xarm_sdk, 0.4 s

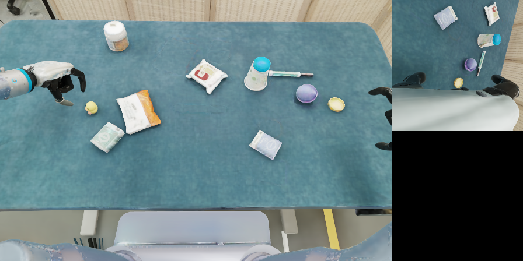R 314 -381 212, 47 41 -79, 76 27 59, 102, tips -19 75 129, -32 165 125, -32 79 86, -47 75 74, -63 69 70. L 452 327 86, -19 -35 -92, 91 -42 -2, 43, tips 2 92 117, 20 131 139, 27 73 101, 42 71 88, 56 65 74. Camera -2 4 708, 49 -1 -87, 1 -100 2
right.set_servo_cartesian([313.6, -381.1, 211.9, 143.1, -10.8, 117.3])
right.set_gripper_position(850)
right.move_thumb(-19.1, 75.0, 128.9)
right.move_index(-32.0, 164.6, 125.2)
right.move_middle(-32.3, 78.7, 85.5)
right.move_ring(-47.0, 75.1, 74.4)
right.move_little(-63.3, 69.3, 70.3)
left.set_servo_cartesian([451.8, 326.8, 85.9, -178.6, 23.3, 65.7])
left.set_gripper_position(355)
left.move_thumb(1.7, 92.5, 116.8)
left.move_index(19.8, 131.3, 138.9)
left.move_middle(27.1, 73.3, 101.4)
left.move_ring(42.0, 71.4, 87.9)
left.move_little(56.2, 64.7, 74.1)

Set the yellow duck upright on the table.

left.set_servo_cartesian([460.0, 318.8, 64.4, -173.9, 23.0, 65.0])
left.set_gripper_position(334)
